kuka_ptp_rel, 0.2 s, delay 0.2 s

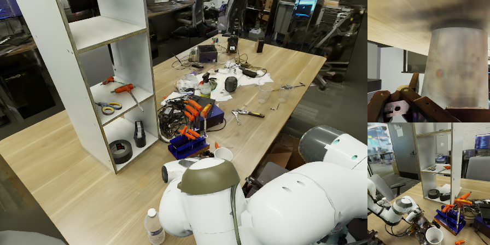R joints 70 81 -48 -124 10 136 125, 386 -162 58, -26 -89 -38, 96 -28 -1, 77. Camera 99 461 855, 50 -58 -65, -75 -66 0

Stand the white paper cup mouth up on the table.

PTP_REL {A1 -0.09, A2 0.12, A3 0.00, A4 0.27, A5 -0.01, A6 -0.34, A7 0.15}
GRIP(81.3)
